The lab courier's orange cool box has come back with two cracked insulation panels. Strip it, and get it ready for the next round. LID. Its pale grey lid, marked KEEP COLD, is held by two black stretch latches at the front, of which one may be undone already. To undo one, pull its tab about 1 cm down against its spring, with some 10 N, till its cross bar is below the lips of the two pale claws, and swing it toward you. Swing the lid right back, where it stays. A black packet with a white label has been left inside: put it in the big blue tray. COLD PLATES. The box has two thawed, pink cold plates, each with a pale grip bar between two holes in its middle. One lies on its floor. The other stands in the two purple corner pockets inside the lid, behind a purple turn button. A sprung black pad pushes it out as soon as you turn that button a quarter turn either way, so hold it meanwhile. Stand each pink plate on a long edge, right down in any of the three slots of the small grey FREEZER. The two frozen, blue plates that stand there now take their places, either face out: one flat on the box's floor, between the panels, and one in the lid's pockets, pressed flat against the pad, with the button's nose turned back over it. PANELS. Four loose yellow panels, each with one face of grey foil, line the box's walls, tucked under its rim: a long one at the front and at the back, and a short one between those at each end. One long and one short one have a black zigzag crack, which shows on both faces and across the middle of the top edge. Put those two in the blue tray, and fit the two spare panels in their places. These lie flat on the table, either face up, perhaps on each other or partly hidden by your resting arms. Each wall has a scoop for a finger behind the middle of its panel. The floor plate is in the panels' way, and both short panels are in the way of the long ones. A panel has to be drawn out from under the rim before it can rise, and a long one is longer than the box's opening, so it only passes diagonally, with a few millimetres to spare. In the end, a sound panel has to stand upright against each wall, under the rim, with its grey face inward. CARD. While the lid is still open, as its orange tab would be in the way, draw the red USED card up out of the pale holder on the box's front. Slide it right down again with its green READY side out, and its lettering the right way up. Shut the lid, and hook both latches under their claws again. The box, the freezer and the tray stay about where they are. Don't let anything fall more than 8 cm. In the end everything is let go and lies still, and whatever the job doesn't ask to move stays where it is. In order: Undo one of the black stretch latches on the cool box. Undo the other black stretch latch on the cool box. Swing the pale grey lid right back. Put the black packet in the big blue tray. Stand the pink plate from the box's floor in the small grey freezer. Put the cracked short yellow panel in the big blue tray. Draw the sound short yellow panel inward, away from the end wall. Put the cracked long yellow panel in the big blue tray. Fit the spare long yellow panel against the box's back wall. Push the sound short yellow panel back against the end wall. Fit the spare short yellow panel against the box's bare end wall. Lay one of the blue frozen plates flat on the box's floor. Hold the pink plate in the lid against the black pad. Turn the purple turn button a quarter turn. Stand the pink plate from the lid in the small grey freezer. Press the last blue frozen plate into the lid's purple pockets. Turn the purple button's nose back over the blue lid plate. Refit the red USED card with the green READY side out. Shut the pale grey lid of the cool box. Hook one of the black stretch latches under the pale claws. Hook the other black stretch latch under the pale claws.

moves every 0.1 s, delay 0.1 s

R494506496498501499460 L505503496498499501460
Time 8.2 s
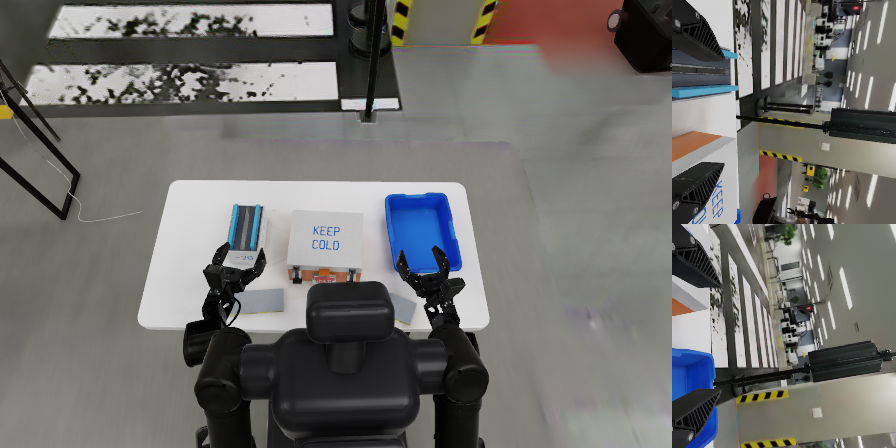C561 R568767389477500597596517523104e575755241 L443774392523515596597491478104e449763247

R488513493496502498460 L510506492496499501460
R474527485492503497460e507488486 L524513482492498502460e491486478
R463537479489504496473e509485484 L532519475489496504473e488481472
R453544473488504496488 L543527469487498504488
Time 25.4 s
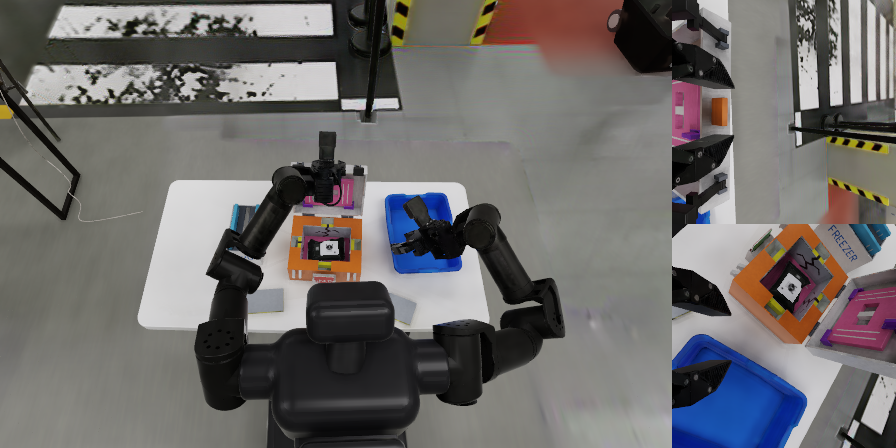C561 R559776392469586540579500561051e624734318 L504751449503565576600500496054e448734348

hold
R494503502499497499523 L500494492
R487507503499494497523 L499487485
R470514506497487495517e490487530 L492483473500502499500
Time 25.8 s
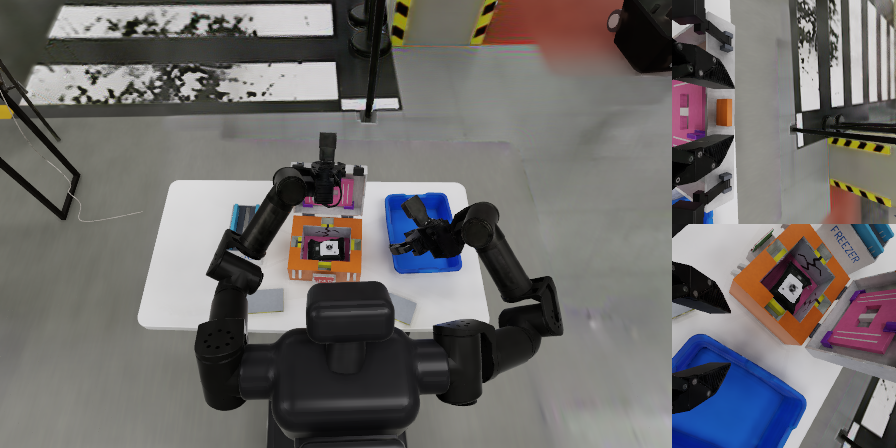C561 R557777393470587539578499563063e622734320 L504750446503565576600501496054e446735348

R459520509496481493506e482481541 L484483463499503499500e468503492
R453522511496479492500 L468495457498505500500e449504485
R450524510496478492500 L457505455498507502500
R450525510496478491500 L450513455497507503500
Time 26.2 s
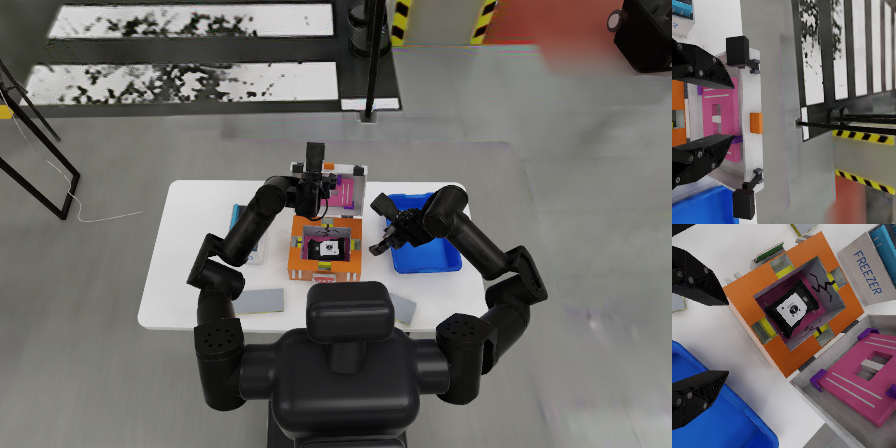C561 R540785397469592526558497581074e613728336 L495746430508567573599500489054e433737343

R453525510496478490500 L449513456497507502500e433493464
R454526511495478490500e452464542 L446516461497508502500e431484458
R457526513496479490500e445467536 L443520466496508503500
R464524515497481490500 L440524473496508503500
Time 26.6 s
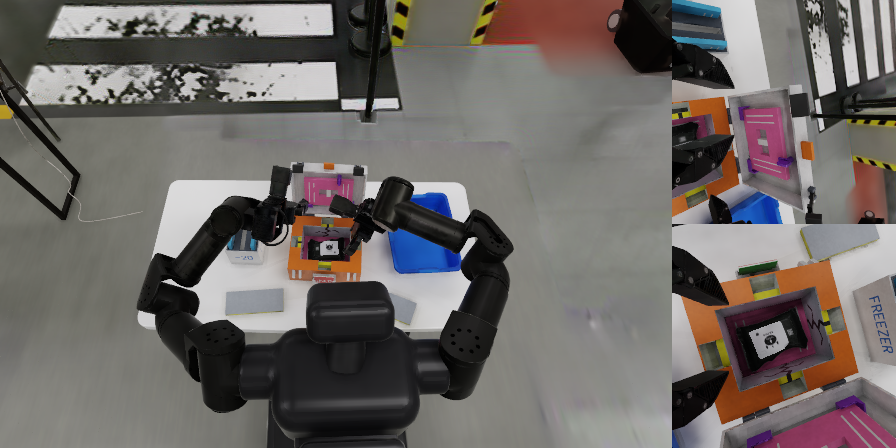C561 R518795401474596510528498596074e595717353 L475753412516571568597501476054e408735327

R468522513497483492500 L439526480496508502500
R479516511499489494500 L443526486496506503500
R490510507499494496500 L449524490497505503500e475483465
R496505504499497498500 L465517494498503501500e479481473
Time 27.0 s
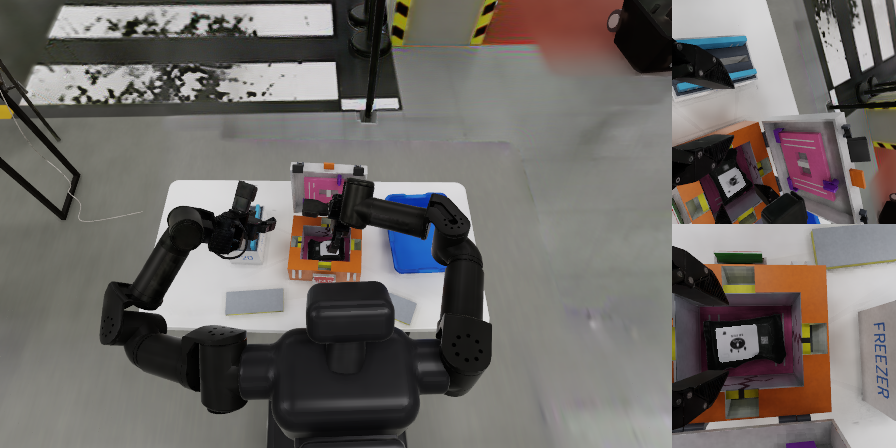C561 R505803405481598501506500600074e576711360 L453764404522576561593502464054e394731311

R500502502 L476509496499501502500
R501500501 L491504498
L496500500
hold
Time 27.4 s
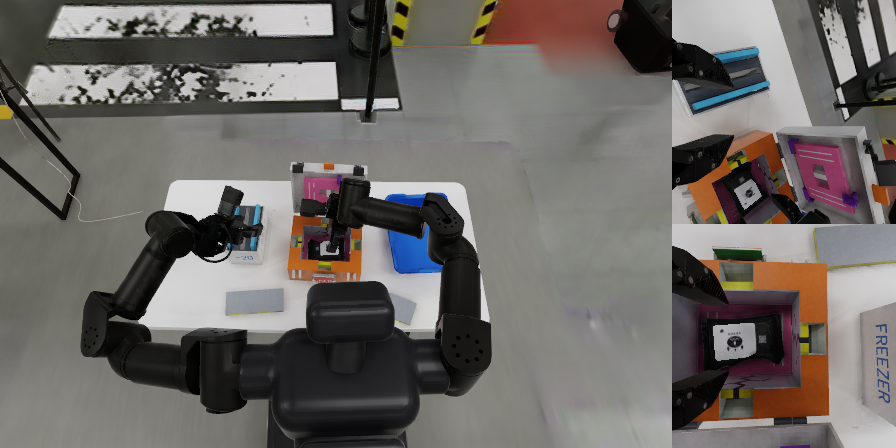C561 R504803406482598501504500600074e573711360 L445768403523577559592503461054e389726305

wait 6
R497507500500498500500
R494513501500496500500
R491521500500493500500
R491525500500492499500
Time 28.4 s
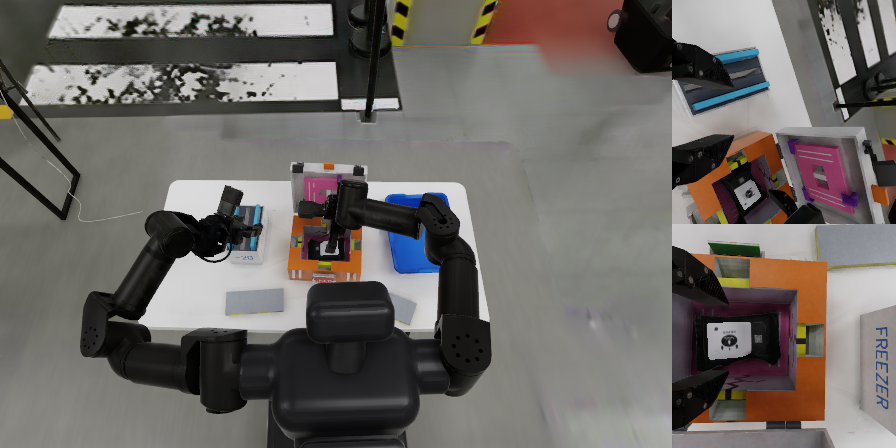C561 R502807407482598500500500600074e571712360 L445767403522577560592503461054e389726305

R494524499500495499500
R496521499
R498520500
R497519499
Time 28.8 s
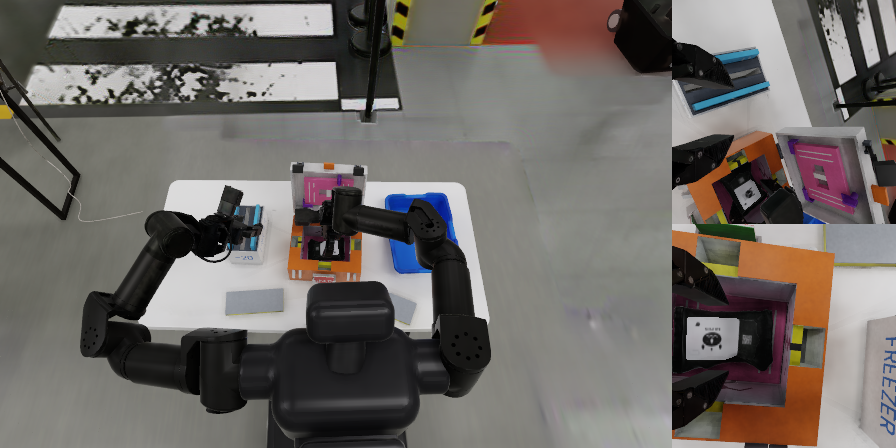C561 R499817407483599499493499600074e565717359 L445767403522577560592503461054e389726305

R498519500
R497520500e492518494
R498518499e493517494
R496515497
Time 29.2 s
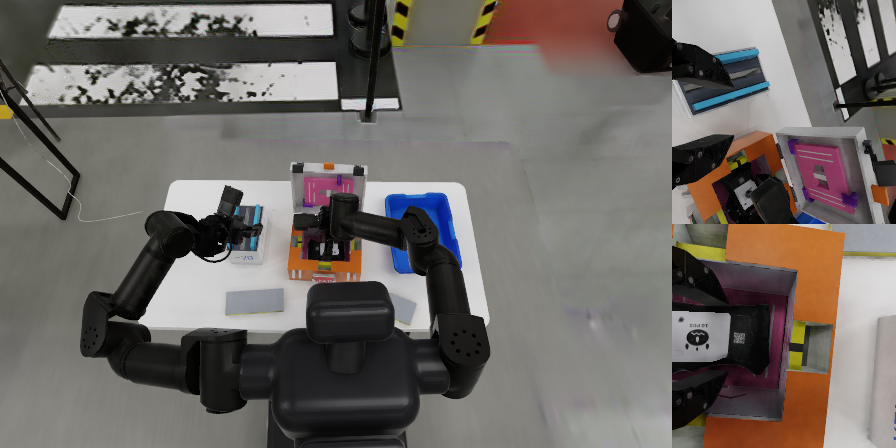C561 R499824407483599500493499600074e562722357 L445767403522577560592503461054e389726305

R497507500499500501460
R499502500500500501460
R501501501500500500460
R500501499500500500460
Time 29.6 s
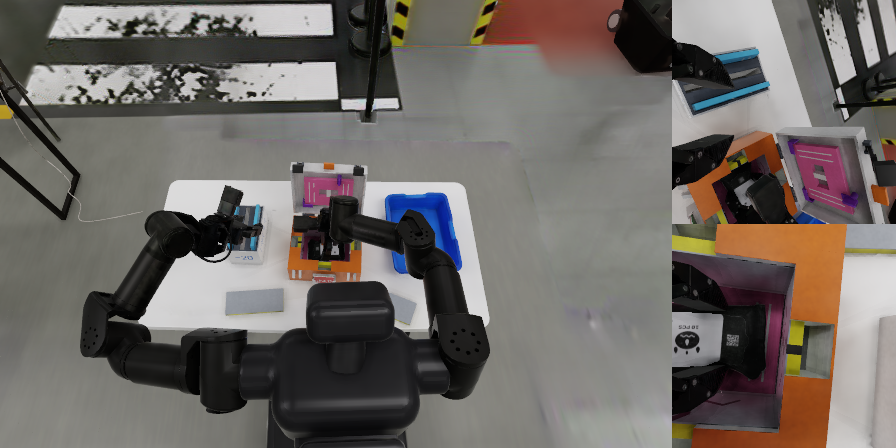C561 R498826407482598499493500600058e561724357 L445767403522577560592503461054e389726305

R500501499500500500460
R500501499500500500460
hold
hold
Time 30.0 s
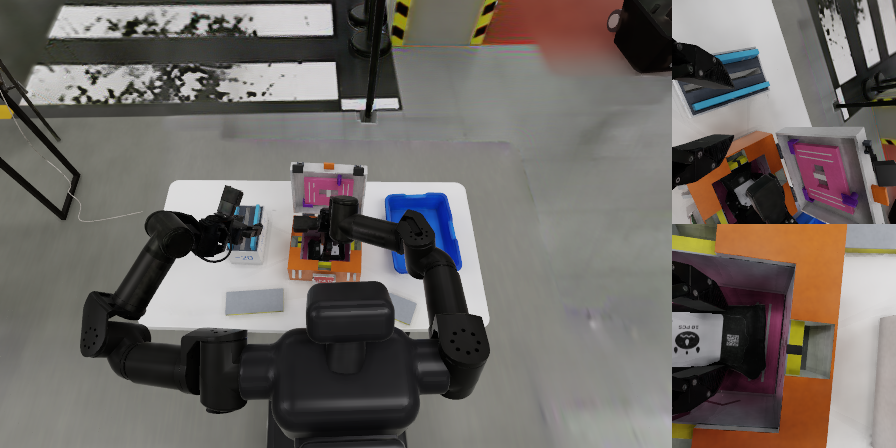C561 R498826407483598499493500600058e562723357 L445767403522577560592503461054e389726305

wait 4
R500492500
R500483500
R499470502
R498462503
R497454504
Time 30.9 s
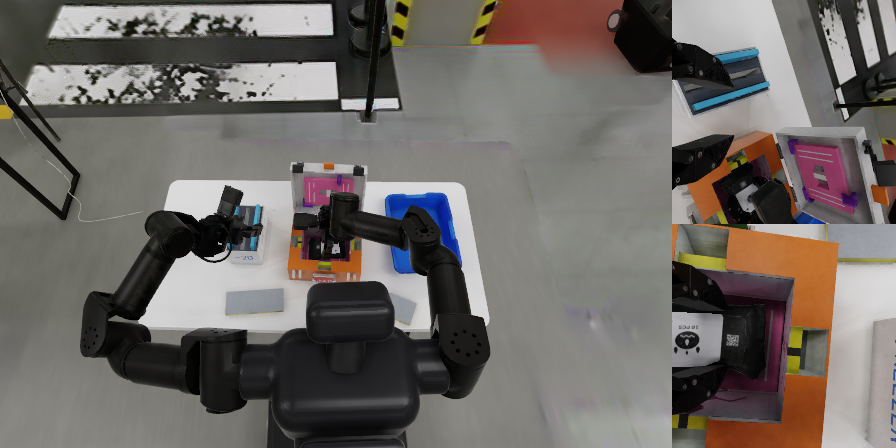C561 R499819406483599498494501600058e564719358 L445767403522577560592503461054e389726305

R497448503
R503449504501502501490
R509454504501505501490e517484503
R524474505501513500490e524499498
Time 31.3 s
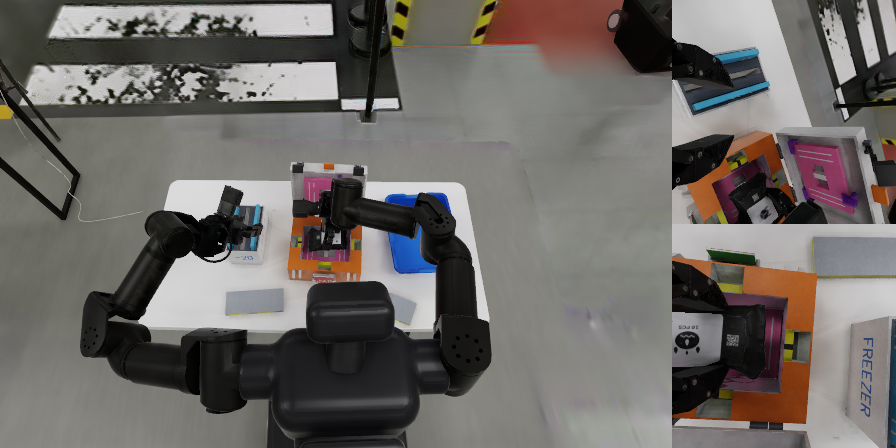C561 R501798407483599499498500600058e572712360 L445767403522577560592503461054e389726305

R533491503501520501490
R543502501500523501490
R543502502500523501490
R543503502500524501490
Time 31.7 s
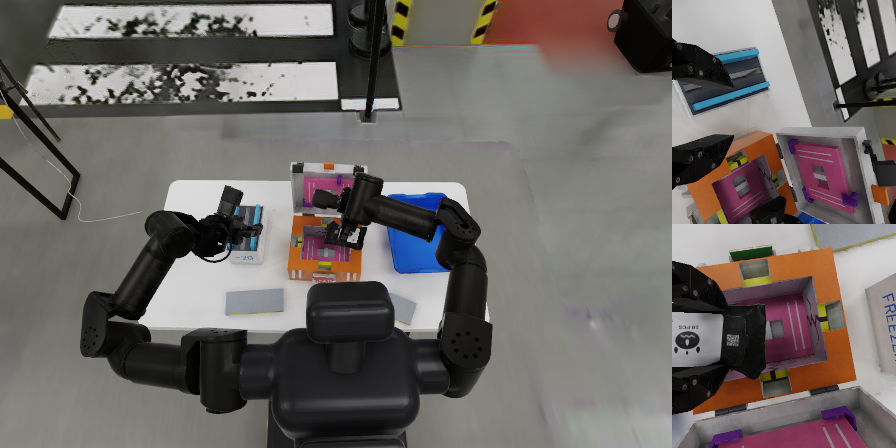C561 R517798408484599505526499597058e582715358 L445767403522577560592503461054e389726305

R542503502500524502490
R543503502500524502490
R543503503500524502490e527499490
R550501508501526500490
